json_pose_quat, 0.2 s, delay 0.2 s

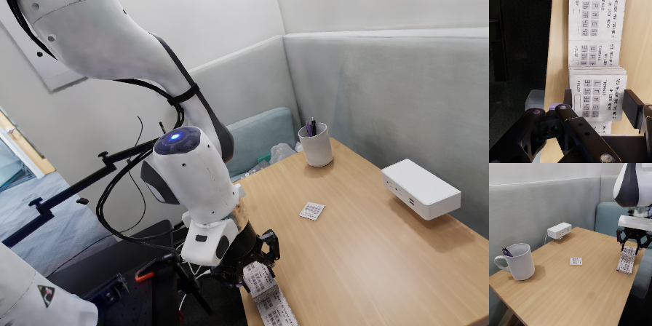R 347 -21 50, -1 -1 -100, 100 0 -1, 54. Camera 379 -370 503, 11 87 -49, 87 -32 -37
{"arm": {"position": [0.347, -0.021, 0.050], "rotation": [0.002, -0.706, -0.708, 0.006], "gripper": 0.054}}

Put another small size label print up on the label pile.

{"arm": {"position": [0.346, -0.018, 0.051], "rotation": [0.004, -0.705, -0.709, 0.005], "gripper": 0.038}}
